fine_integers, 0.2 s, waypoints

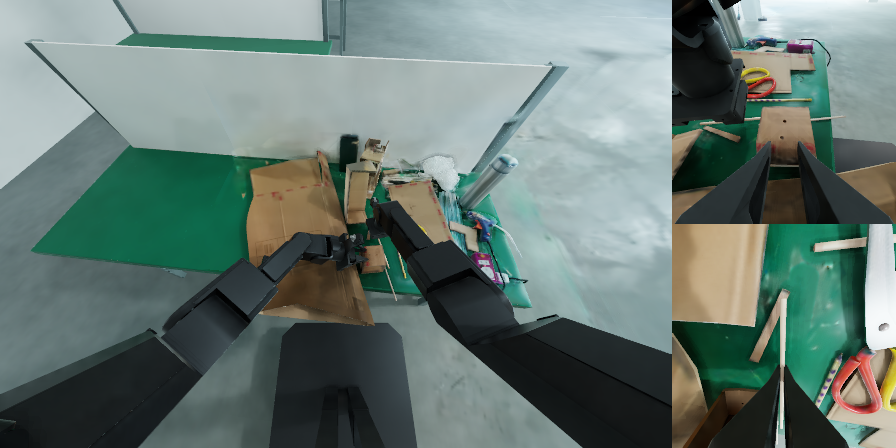R 560 -128 26, 3 0 -100, 22 -98 0, 3. L 462 -62 83, 9 -86 -51, -100 -10 -1, 30. Base. Camera 219 26 701, 50 0 -86, 0 -100 0
56025,-12761,2626,31204,3462,401,322,46206,-6185,8284,16793,-15312,9685,2960,0,0,0

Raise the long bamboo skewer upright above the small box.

55758,-13066,3699,31208,3580,773,0,46189,-6190,8291,16784,-15302,9695,2946,-4,-1,3
